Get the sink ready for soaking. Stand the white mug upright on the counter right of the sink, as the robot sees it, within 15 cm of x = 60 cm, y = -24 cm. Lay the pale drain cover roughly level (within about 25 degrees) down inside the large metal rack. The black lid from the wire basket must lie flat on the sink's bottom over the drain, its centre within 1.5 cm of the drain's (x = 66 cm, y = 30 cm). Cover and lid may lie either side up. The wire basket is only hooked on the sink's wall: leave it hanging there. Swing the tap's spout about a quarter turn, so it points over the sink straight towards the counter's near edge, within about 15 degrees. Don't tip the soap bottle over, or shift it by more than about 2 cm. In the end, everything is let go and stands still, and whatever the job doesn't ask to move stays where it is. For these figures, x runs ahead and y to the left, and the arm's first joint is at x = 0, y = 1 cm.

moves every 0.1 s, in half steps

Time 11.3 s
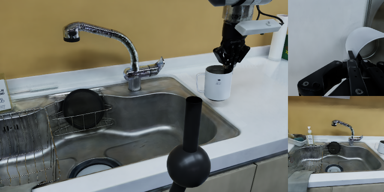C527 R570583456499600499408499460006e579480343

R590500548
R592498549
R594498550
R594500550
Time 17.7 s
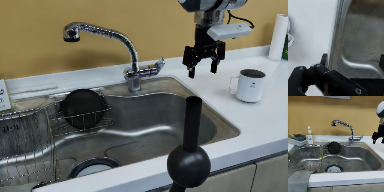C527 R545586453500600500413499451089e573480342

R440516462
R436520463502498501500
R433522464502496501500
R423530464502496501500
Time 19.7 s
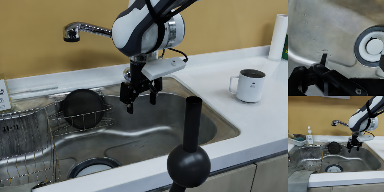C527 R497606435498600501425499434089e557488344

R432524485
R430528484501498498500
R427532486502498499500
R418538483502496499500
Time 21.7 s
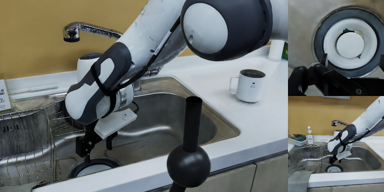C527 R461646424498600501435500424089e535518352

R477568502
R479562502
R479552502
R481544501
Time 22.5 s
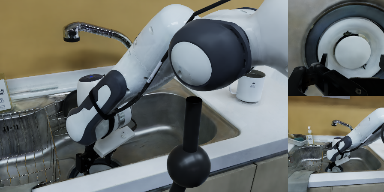C527 R459661424498600501435500424089e532530355

R486520498
R486520498
R486520498
R487514496
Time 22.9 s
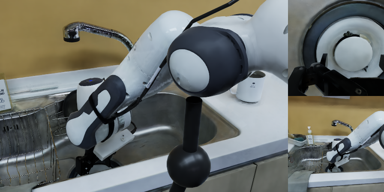C527 R459663424498600501435500424089e531532355

R487508496
R488504497
R488500497
R490500497
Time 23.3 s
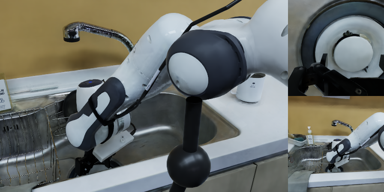C527 R458664424498600501434500425089e531533355

R490500497
R495500496
hold
hold
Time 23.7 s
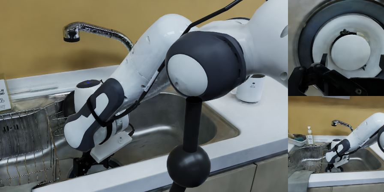C527 R457664423498600502433500426089e530534355

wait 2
R502512501
R502522501
R502528501
R499524502
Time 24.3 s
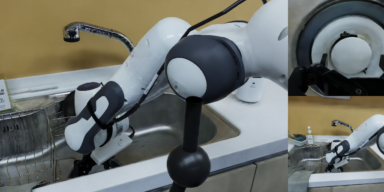C527 R457667423499600501433500426089e530535355

R499520504
R496518505
R496518505
R497520503
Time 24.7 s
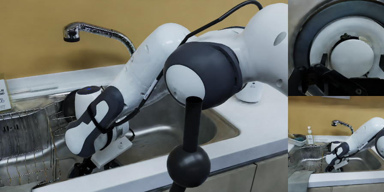C527 R457670423499600501433500426089e530538355

R497520503
R497516503
R497508503
R497504503
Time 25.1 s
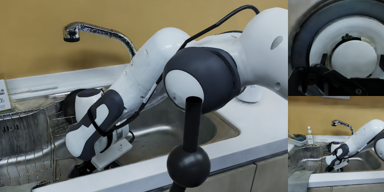C527 R457672423499600501433500426089e530539355

R499504502
R499504502
R499504502
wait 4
R500502500499500502460
R500502500499500502460
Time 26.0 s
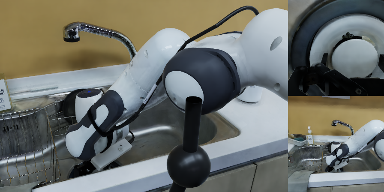C527 R457672424498600502433500426087e530540355

R502500499500500500460
R503500497500500500460
R505500497500500500460
R505500497500500500460
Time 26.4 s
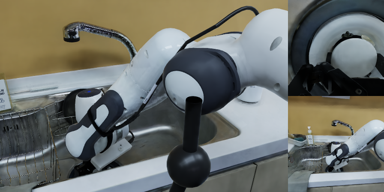C527 R456671424498600502433500426075e530539355

R503456497500498500460
R503412497501496502490
R504368495
R504328493501494502490
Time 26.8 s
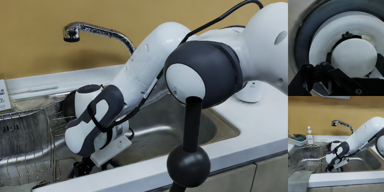C527 R456666424497600503433500426075e530535355

R504348493501494502490
R507340490501492502490
R521344477498490499490
R527340470497490497490
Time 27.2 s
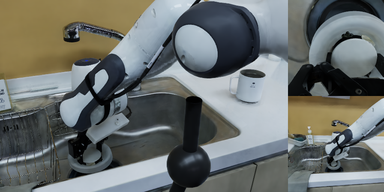C527 R453648427493600506434500425075e532523353

R530330467497490497490
R531322465497490497490
R533366466495490496490
R533368464495490495490
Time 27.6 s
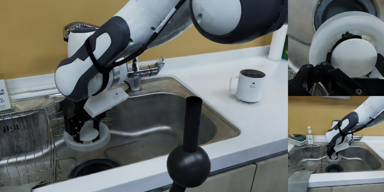C527 R452624427491599507436500423075e537509349

R519370462497490497490
R503358461498488499490
R477378456500488500490
R458404451500488500490
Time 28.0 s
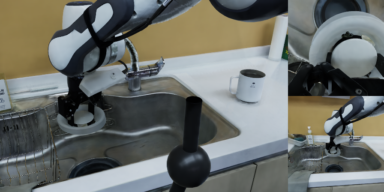C527 R450609426489599508438500421075e540502346

R441432450500488500490
R428460455502490501490
R420476459502490501490
R414486465502492501490
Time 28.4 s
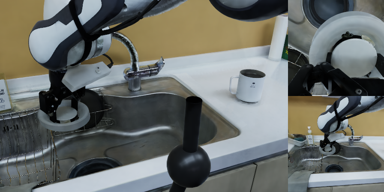C527 R437602419485598509443499418075e538502343

R438492478
R435492481502496501490
R430490482502496501490
R417488477503496503490
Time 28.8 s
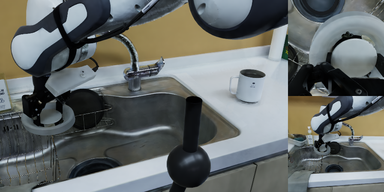C527 R428603416483598510445499416075e534507342

R435486480
R431492478502496501490
R427498477502494501490
R415500476504494501490
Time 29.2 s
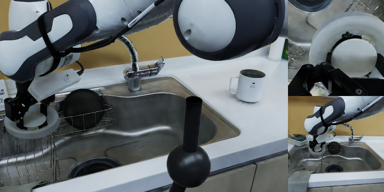C527 R416603413479597511448499415075e528514342

R435500481
R442520484
R449540488502498499490
R449556488502496501490
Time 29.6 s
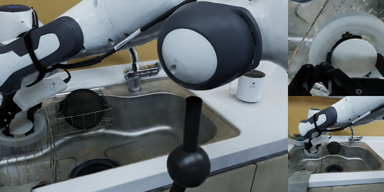C527 R407608410478597512449499414075e524524342

R461572491
R473580494
R480582498
R483552501
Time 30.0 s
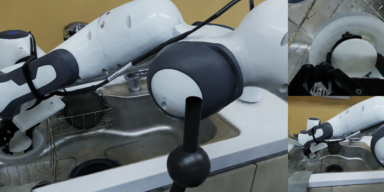C527 R405621409478597511450499414075e521534342

R485546502
R485540500
R485540500
R488538499
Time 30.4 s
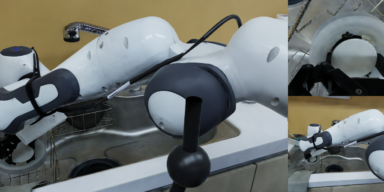C527 R405632409478597511450499414075e520542343

R488530499
R486522498
R486512498
R486506498
